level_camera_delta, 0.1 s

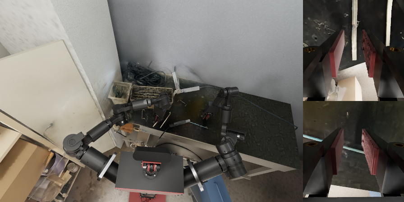R 480 1222 592, -3 100 -2, 100 2 -9, 25. L 78 1274 587, -6 100 -6, 77 1 -64, 24. Camera 1314, 2 85 52, 100 -2 0

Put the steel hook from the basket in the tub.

R500500500500500500501 L500500500499499500501
